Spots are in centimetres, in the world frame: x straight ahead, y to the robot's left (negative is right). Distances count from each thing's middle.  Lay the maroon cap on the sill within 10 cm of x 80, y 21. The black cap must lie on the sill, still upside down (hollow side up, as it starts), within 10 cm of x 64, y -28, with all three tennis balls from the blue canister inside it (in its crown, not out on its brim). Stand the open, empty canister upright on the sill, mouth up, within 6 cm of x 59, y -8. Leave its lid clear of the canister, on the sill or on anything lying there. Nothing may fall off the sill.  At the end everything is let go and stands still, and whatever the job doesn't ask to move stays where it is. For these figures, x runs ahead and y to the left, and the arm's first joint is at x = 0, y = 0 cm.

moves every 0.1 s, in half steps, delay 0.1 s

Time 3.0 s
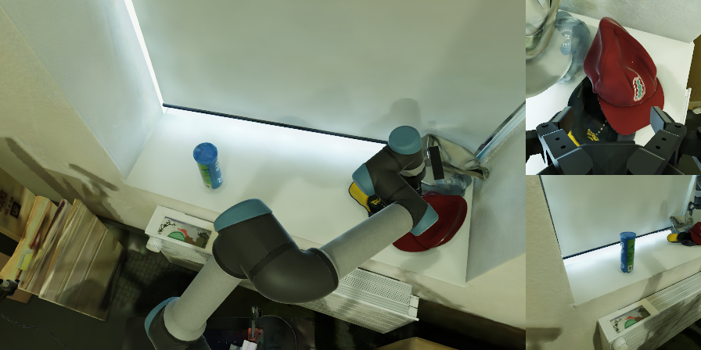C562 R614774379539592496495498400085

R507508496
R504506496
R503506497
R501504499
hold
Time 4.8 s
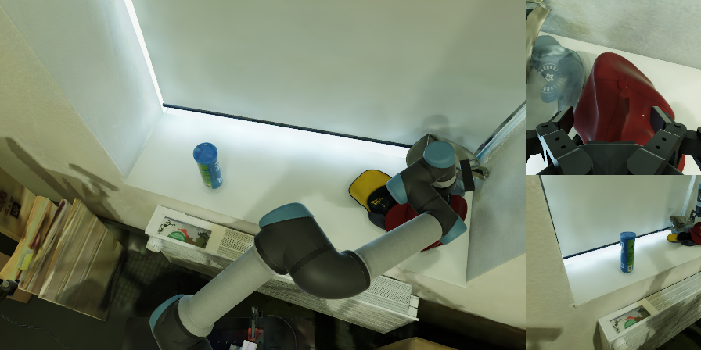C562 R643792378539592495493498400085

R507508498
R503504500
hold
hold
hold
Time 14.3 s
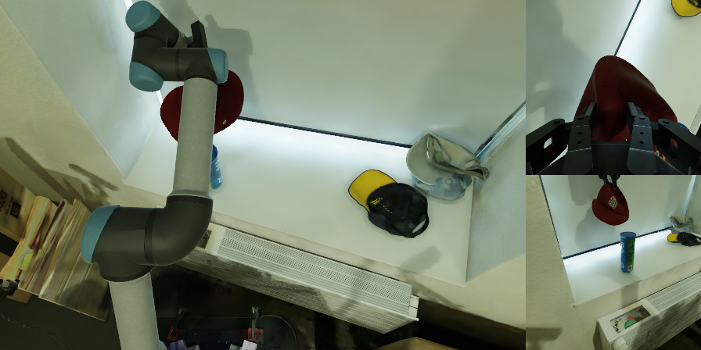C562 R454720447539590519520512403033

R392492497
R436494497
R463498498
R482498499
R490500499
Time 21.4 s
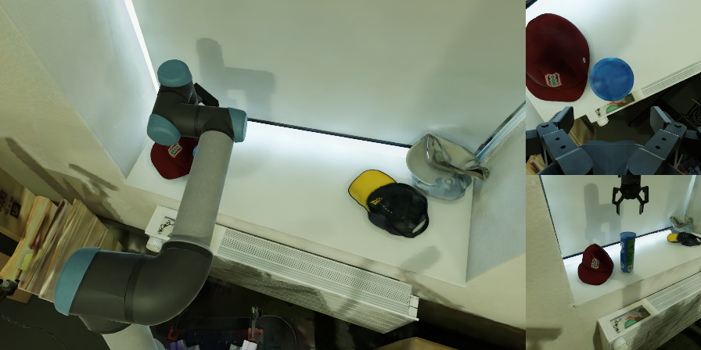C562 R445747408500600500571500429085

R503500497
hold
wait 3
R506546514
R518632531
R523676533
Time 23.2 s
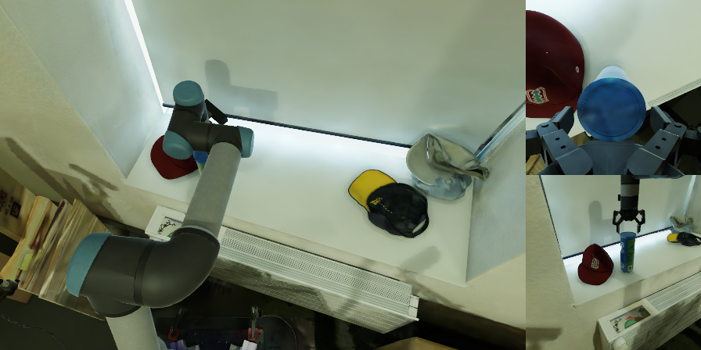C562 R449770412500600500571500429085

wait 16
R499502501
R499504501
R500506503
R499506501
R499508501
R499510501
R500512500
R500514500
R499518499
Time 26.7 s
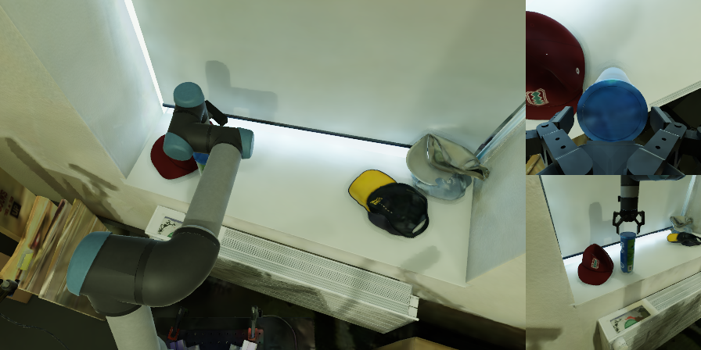C562 R449771412500600501571501429085

R499510499
R499506499
hold
hold
hold
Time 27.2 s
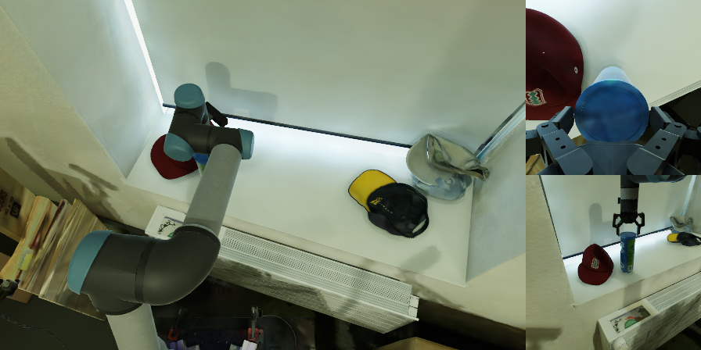C562 R449773412500600500571500429085

hold
hold
R500498500500500500460
R500498500500500500460
R500498500500500500460
hold
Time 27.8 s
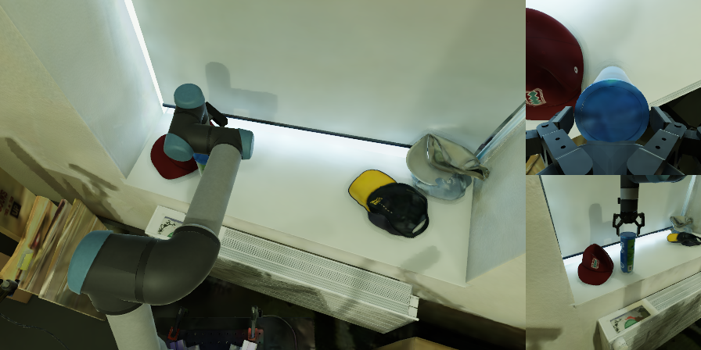C562 R449773412500600500571500429081

R500496500500500500460
R500496500500500500460
R500496500500500500460
hold
hold
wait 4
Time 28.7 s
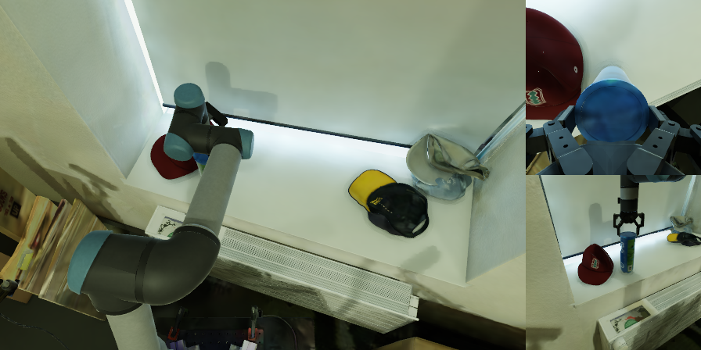C562 R449772412500600500571500429076

R503484503500508500490
R507470504500516500490
R534450519500526500490
R560432536500536500490
R589420549500542500490
R609414560500546500490
R616416564500546500490
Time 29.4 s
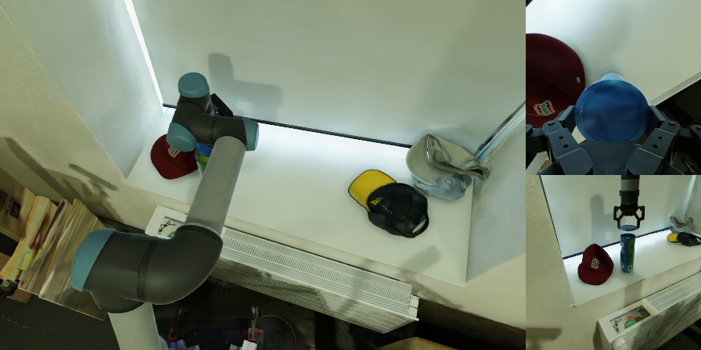C562 R454764416500600500560500420076

R616420564500546500490
R599436553500538500490
R580452544499530501490
R554472527499520501490
R534486516497512500490
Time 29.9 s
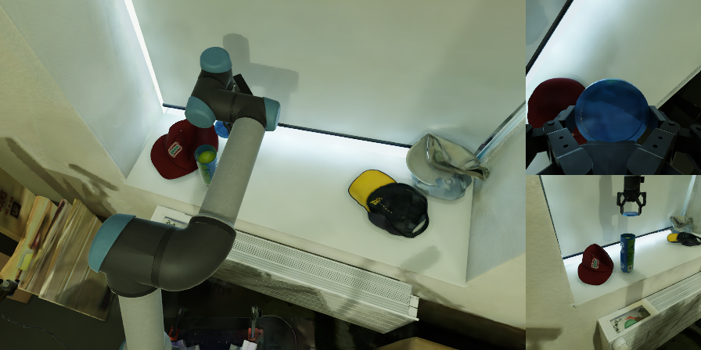C562 R469752424500600501542501409076

R521498509497508500490
R513504504
R509508503
R507508501
R506508500
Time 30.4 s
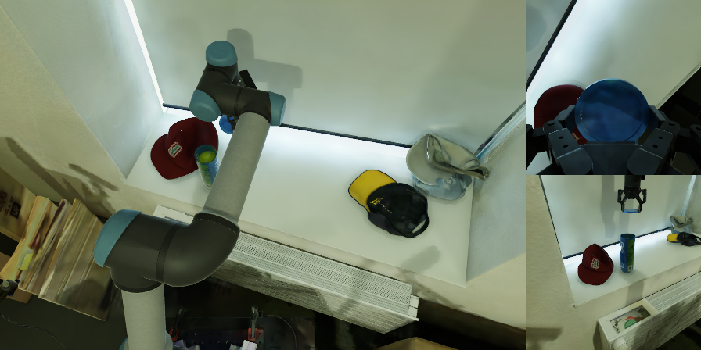C562 R472750426500600500538500408076

R506506500
R503504500
hold
hold
hold
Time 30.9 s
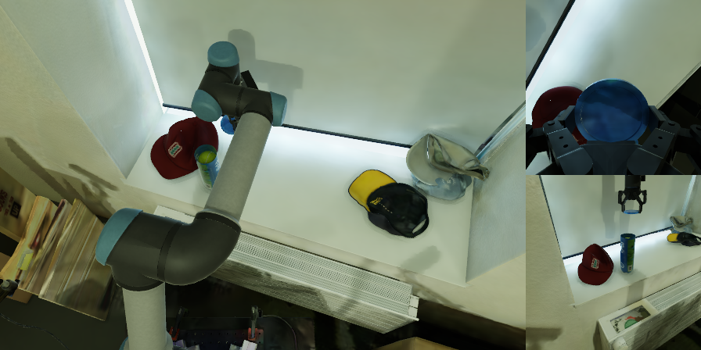C562 R473751426500600499538499407076

hold
R503518506500502500490
R512572520500512500490
R525648538500528500490
R536732549500544500490
R532706539500538500490
R535754533500548500490
R534782519500554500490
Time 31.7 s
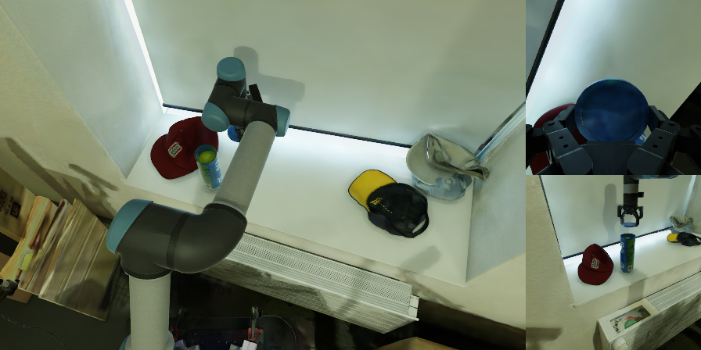C562 R477775432500600500523500403076

R527730509500544500490
R525744497500546500490
R520726485500544500490
R515692481500536500490
R510638481500526500490
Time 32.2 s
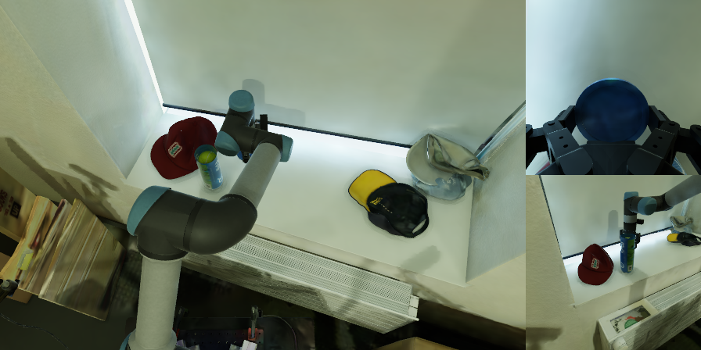C562 R481808433500600500501500400076

R505586486500516500490
R501548490500510500490
R500524494
R500514497
R500506497
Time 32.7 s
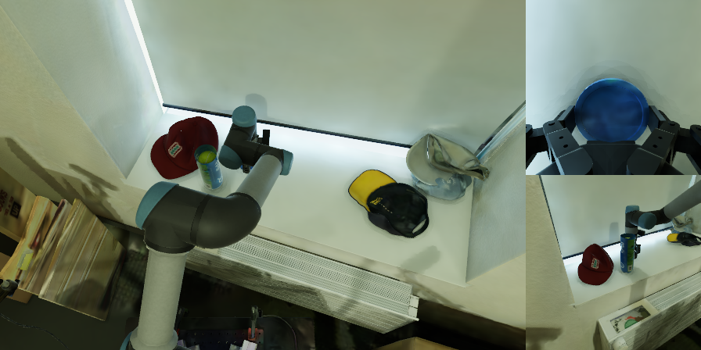C562 R482822431500600500492500400076

hold
hold
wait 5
R500496503
R500496503
R500496503
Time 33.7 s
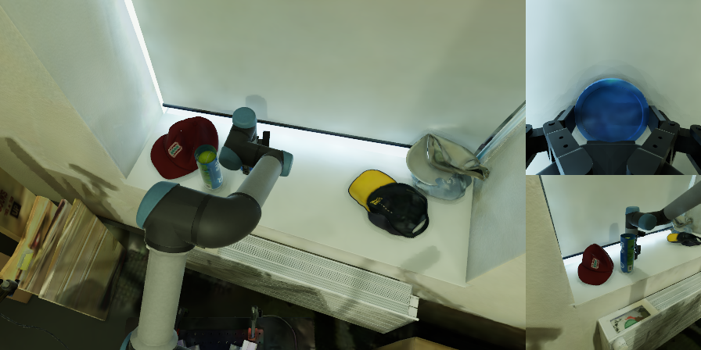C562 R482823431500600499491499400076

R500496503
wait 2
R500498500500500500514
R500498500500500500509
R500498500500500500509
R500500500500500500509
R500500500500500500507
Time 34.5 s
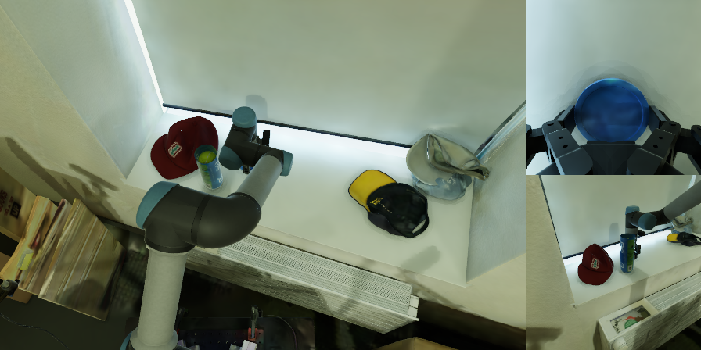C562 R482822431500600500491500400085

hold
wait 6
R507472496503500500500
R513442493504502499500
R543418472514510497500
R574404452524518495500
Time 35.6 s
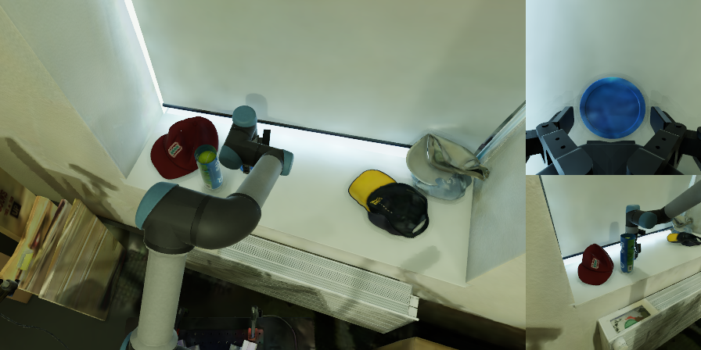C562 R482819431500600501491501400085

R601400436531526494500
R617398424538530492500
R623400421539532494500
R624404420541532492500
R605420431534526494500
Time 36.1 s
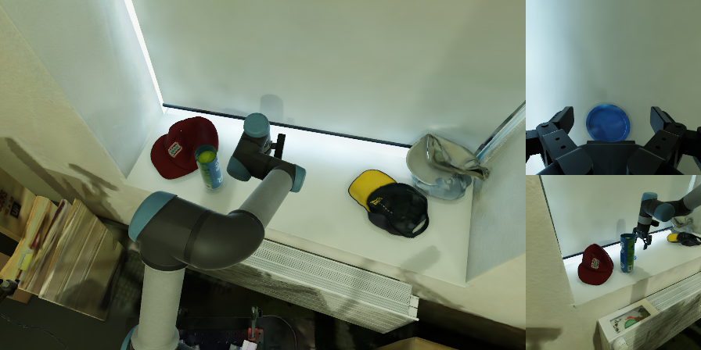C562 R497804422505599516479517404085

R584436445527520495500
R554460461517514497500
R532476475510508498500
R517490486506504500500
R508496491
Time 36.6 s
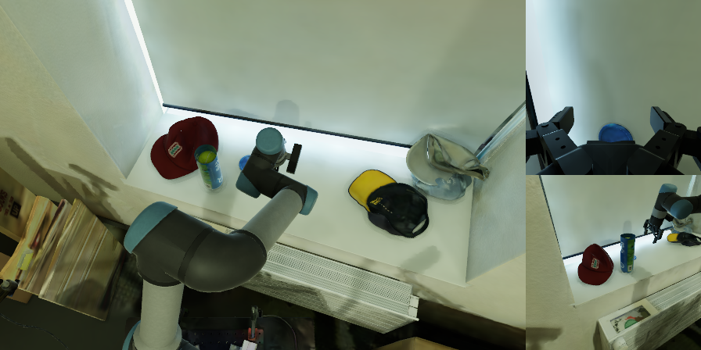C562 R509795415510595529470530409085

R503500494
hold
hold
hold
R511504497503502500500
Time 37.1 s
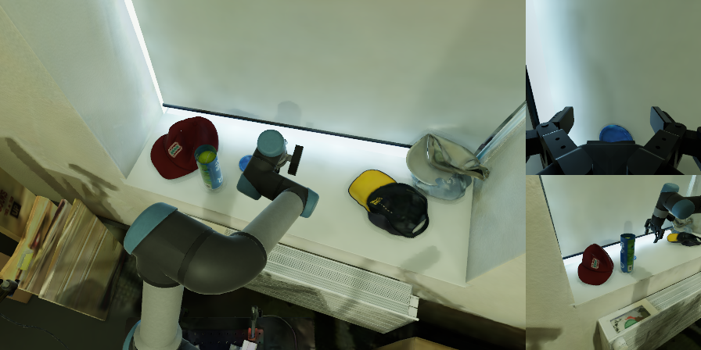C562 R509795414510595529470531410085

R548508488507508501500
R601512472516516501500
R659516450527524501500
R712520421537530499500
R750520387544536498500
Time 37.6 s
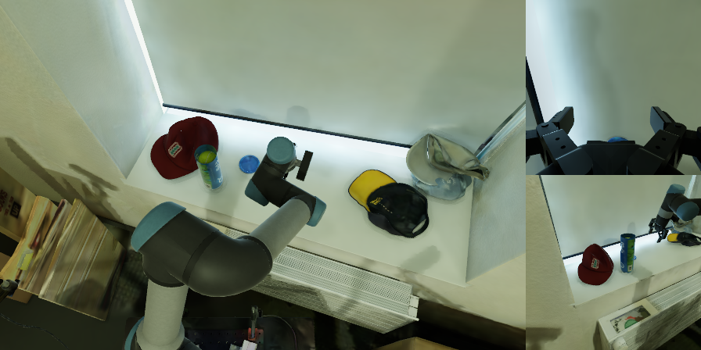C562 R520795411511593535465536414085

R700518404535530498500
R710514380538530495500
R707508360539532491500
R709502337541532486500
R661502367531526488500
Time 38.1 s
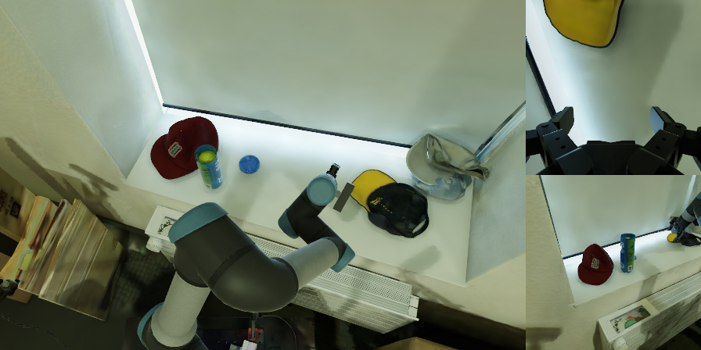C562 R553797395520584551452554431085

R644498364528524488500
R616496376522520488500
R590498398518516490500
R561500428513512493500
R537504455507506496500
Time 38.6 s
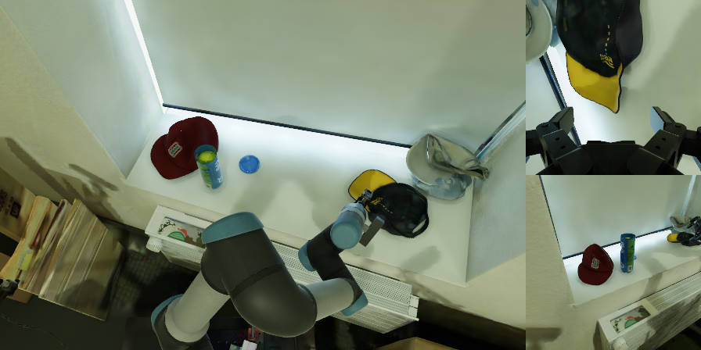C562 R574795375533573560449567446085

R519506477
R508508489
R504508496
R501510499
R500508500
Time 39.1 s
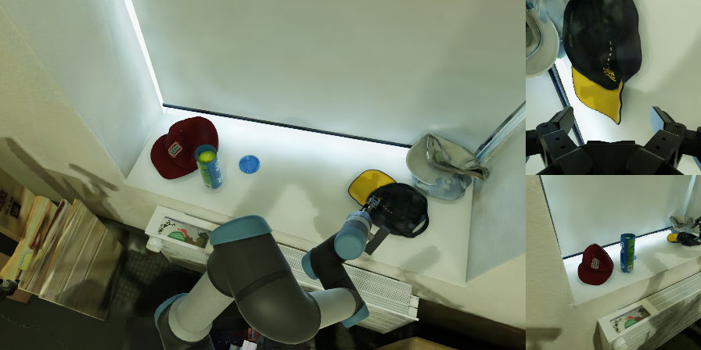C562 R578795371535571561449569449085

R499506501
hold
hold
hold
hold
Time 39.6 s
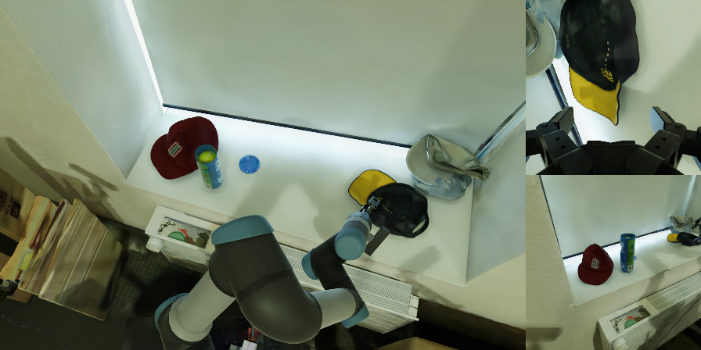C562 R578796371535572561449569448085

hold
R509516517
R526560550500504500500
R541606584
R543620591
R531598574
R519568549
R509538528
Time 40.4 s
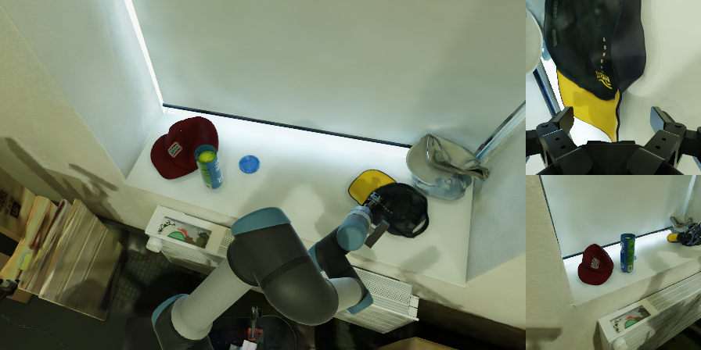C562 R583810382536572560448568449085

R504518513
R503508506
R500504503
hold
hold
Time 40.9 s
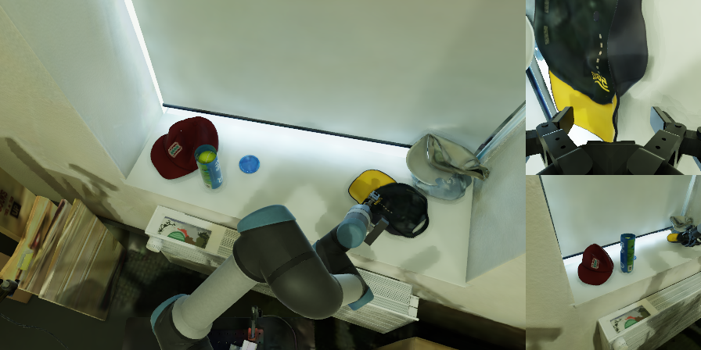C562 R583812383536572560448568449085

hold
hold
hold
R501498499500502500460
R501498499500502500460
R500498500500502500460
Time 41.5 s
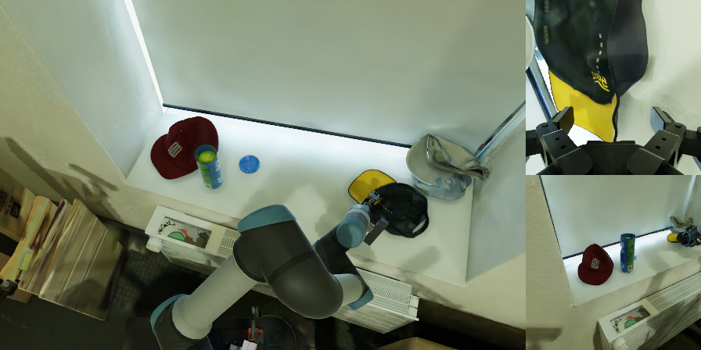C562 R583812383536572560448569449085

R500498500
R500498500500500500460
R500498500500500500460
R500498500500500500460
R500498500500500500460
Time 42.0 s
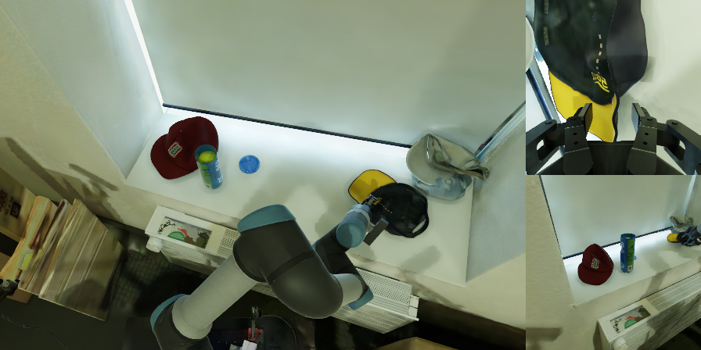C562 R583812383536572560447569450038

R500498500500500500468
R500500500500500500482
R500500500500500500494
R500500500500500500495
R500500500500500500495
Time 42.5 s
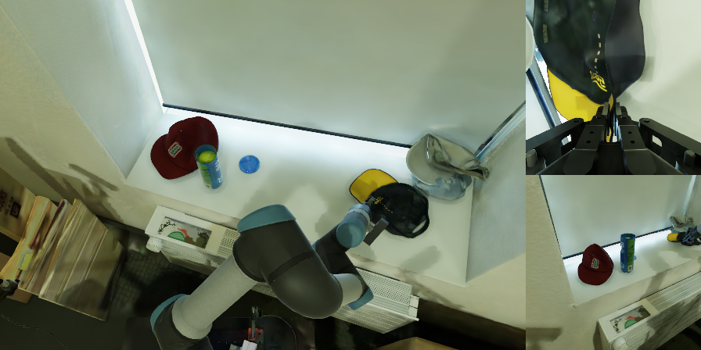C562 R583812383536572560447568450005

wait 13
R490482502500496500496
R480464500500492500496
R446442504500480500496
R415428507500470500496
R390418508500462500496
R373412511500456500496
R370414511501454499496
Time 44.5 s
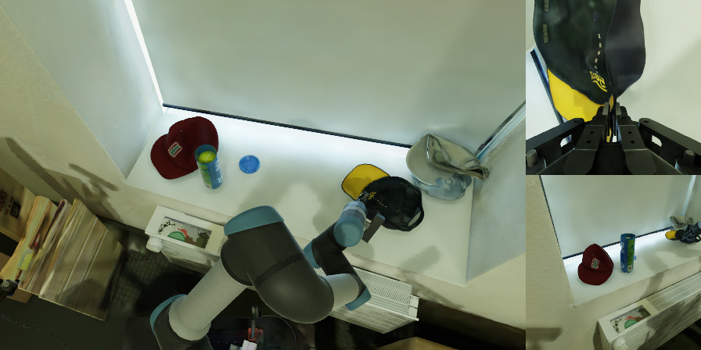C562 R575804384530572563453568444004

R371418510501454499496
R394432509503462500496
R417446506501470501496
R444464504501480501496
R468478502500488500496
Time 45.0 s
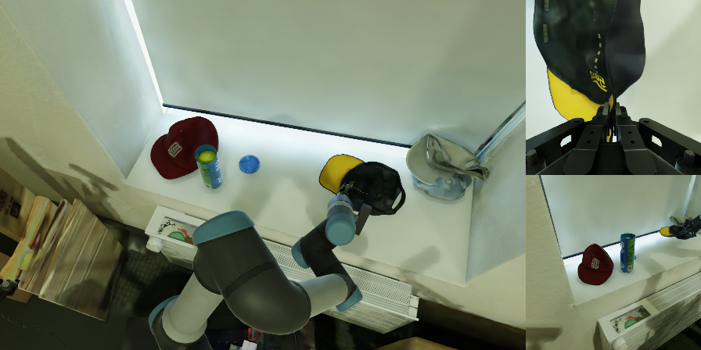C562 R558793385516571568466569436004

R482490502
R490496502
R496498501
hold
hold
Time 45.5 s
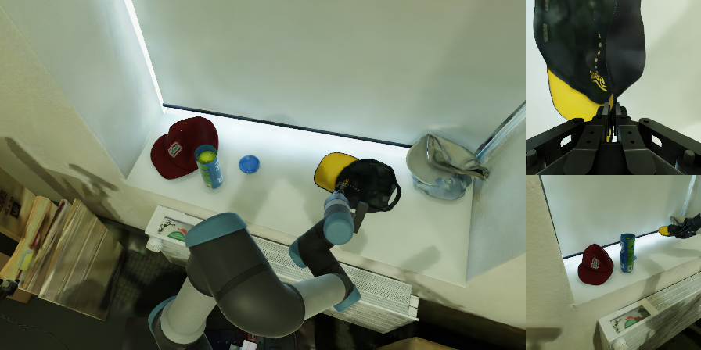C562 R555791386513572569468569435004

hold
R480514503500494500496
R428550511497474500496
R362590517497452500496
R302624518499430501496
R277636513501422501496
R321608508501438501496
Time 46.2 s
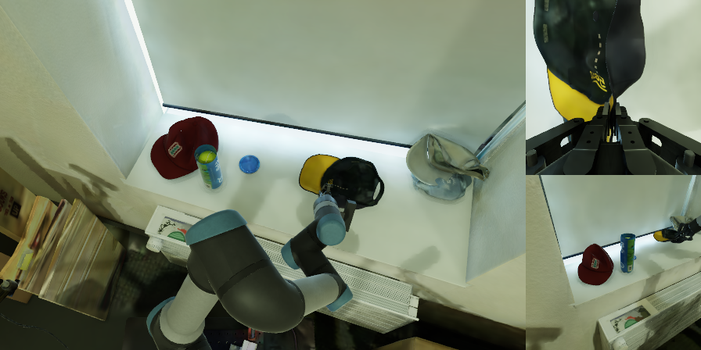C562 R541799388501572569480568430004

R354584502501450501496
R407554499501470501496
R445534497501482501496
R470520499500492500496
R486512497
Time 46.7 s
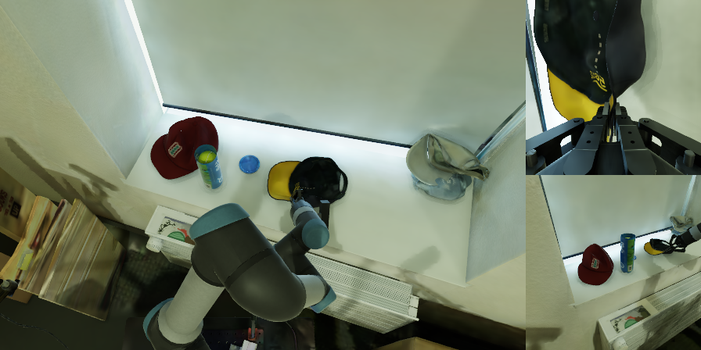C562 R520810388484571568498569428004

R493510499
R497508500
R499508499
R501506499
hold
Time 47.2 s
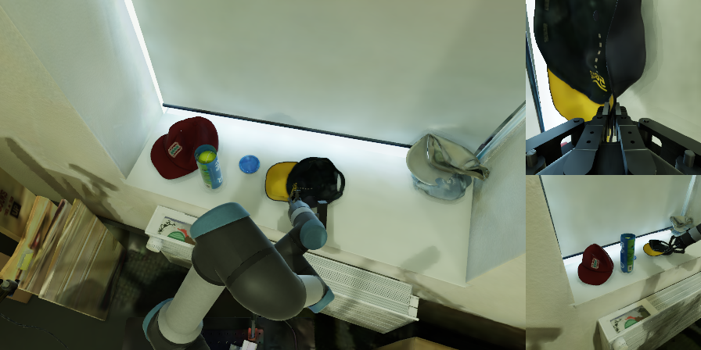C562 R519811388484571568499569427004

hold
hold
hold
R501498501501500501540
R501498501501500501540
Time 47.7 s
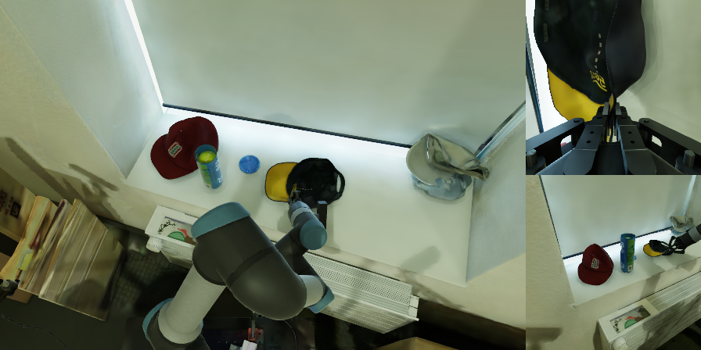C562 R519812388484572568498569427004

R501498501501500501540
R501498501500500500540
R501498499500500500540
R501498499500500500540
R500498500500500500540
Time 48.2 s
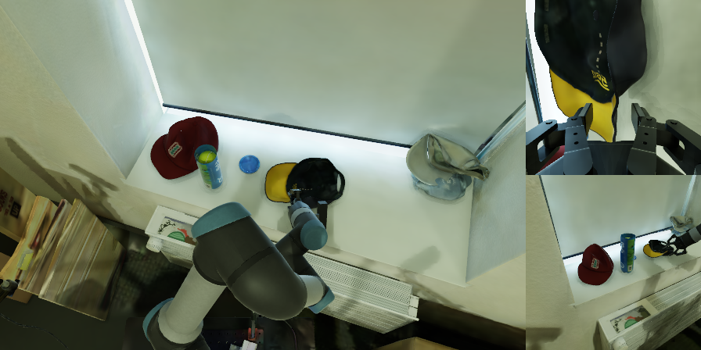C562 R519812388483571568498569428044

R500498500500500500540
R500498500500500500529
R500498500500500500516
hold
hold
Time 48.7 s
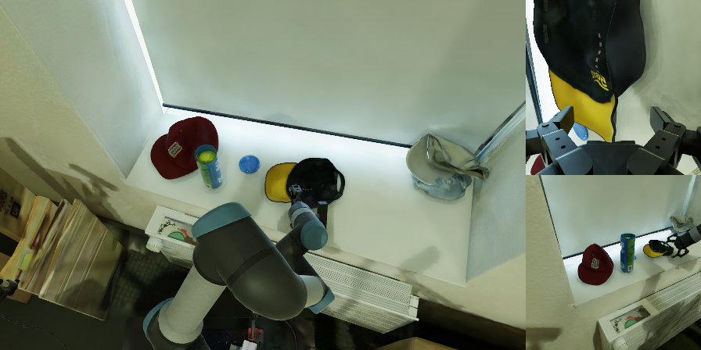C562 R519812388483571568498569427084

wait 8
R504486487
R508472474
R506448453501498496500
R504428438503494491500
R486426442508488480500
R469428454514484471500
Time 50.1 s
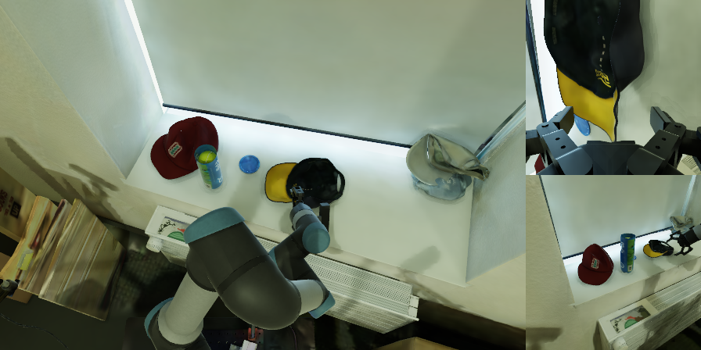C562 R520806384484571568500569428085

R453438471518478461500
R442444483520476456500
R435448493523474450500
R431452497523472447500
R426452499523472447500
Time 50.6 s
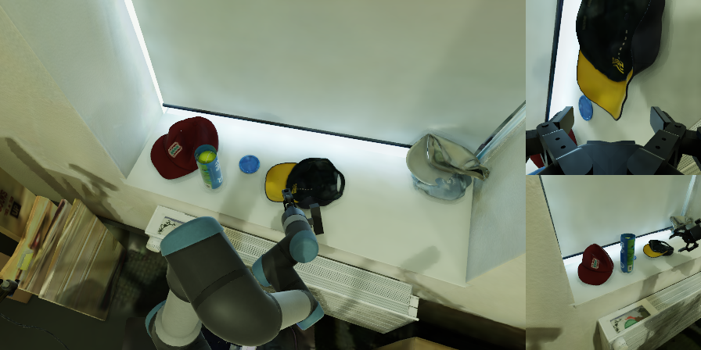C562 R514796379490567573521573435085

R425452500523470447500
R425452500523470447500
R425454500524470446500
R426454501523472447500
R426456501523472450500
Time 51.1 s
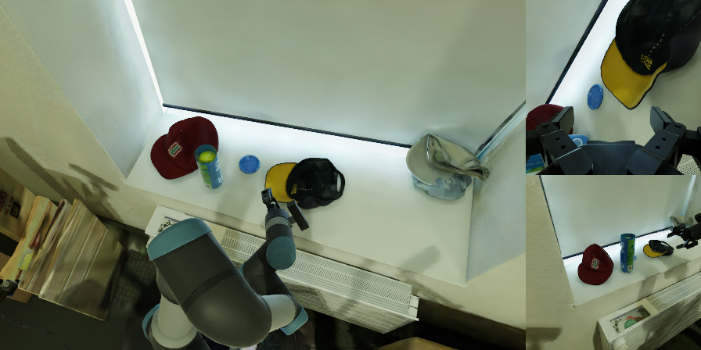C562 R504789379496560580550571450085

R438464501519476457500
R449472501515482467500
R465484499509488479500
R476492499505492489500
R484498499503496494500
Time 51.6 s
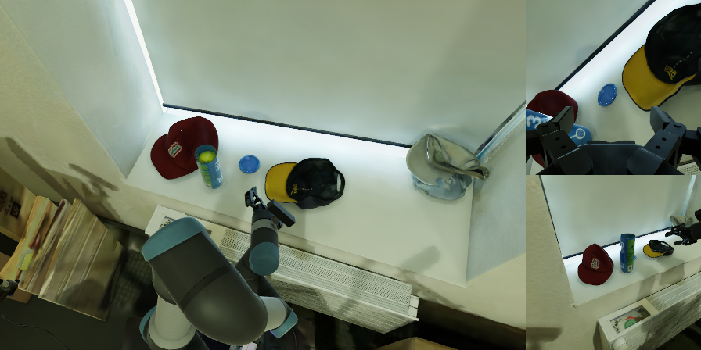C562 R496783380499552585569562463085

R490502499
R493504499
R493506499
R494506500
R496504499
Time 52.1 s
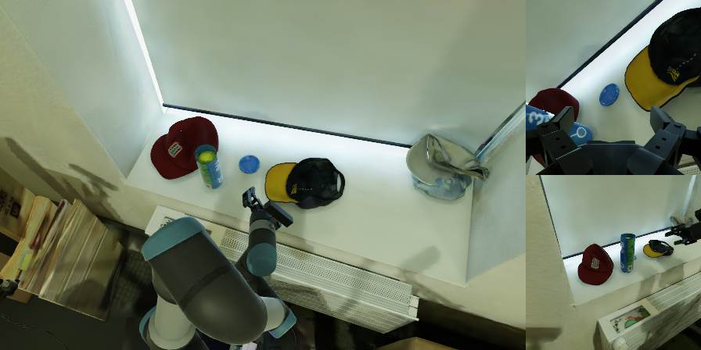C562 R495783379499551586570561464085

hold
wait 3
R497500506500498497500
R486504514503492489500
R468510530507486476500
R446516548512476462500
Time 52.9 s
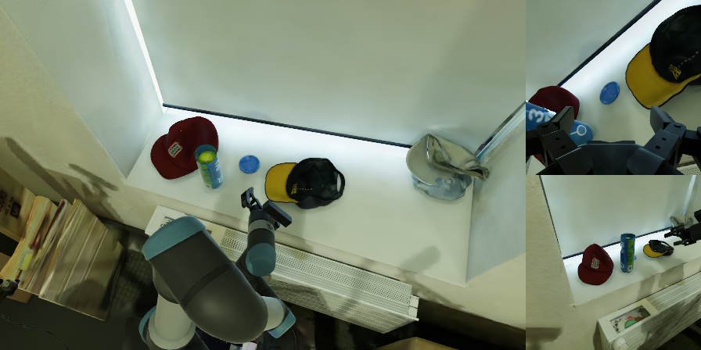C562 R493784380498551586572560466085

R419520564517470447500
R393526571523464436500
R369530573527460429500
R350532567532458426500
R337532554535458426500
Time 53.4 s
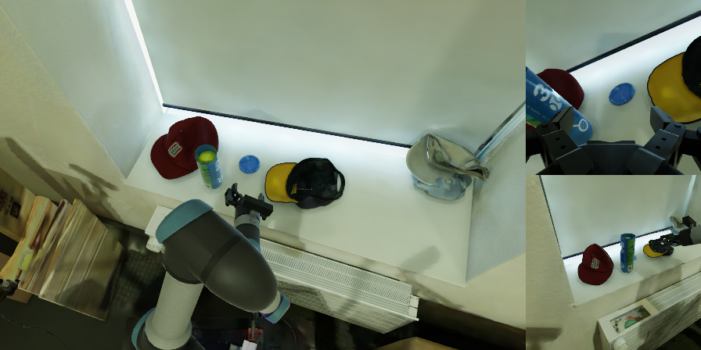C562 R481787389497544590590541483085

R334530540538462431500
R343528524537466438500
R363524513533474448500
R395518505525480463500
R431512500518488476500
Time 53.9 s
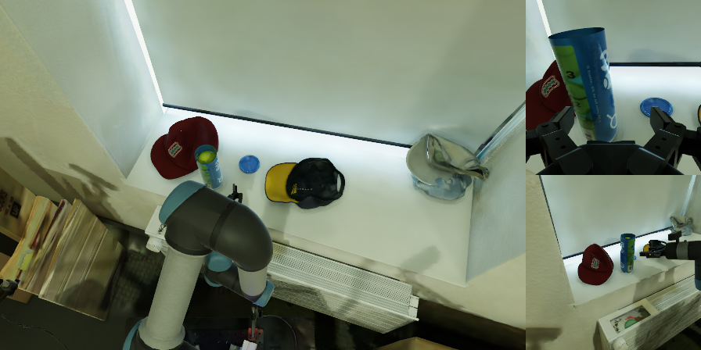C562 R457792395492529595599509506085

R460506501511494486500
R480502500507496493500
R492500500
hold
hold
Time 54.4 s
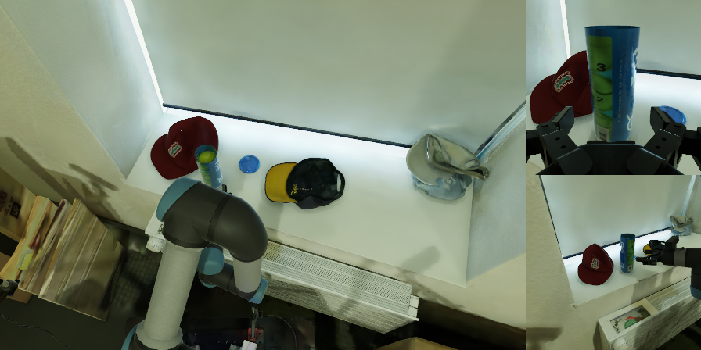C562 R451793394490524596599500510085

hold
hold
R502508527
R497524584
R490536637
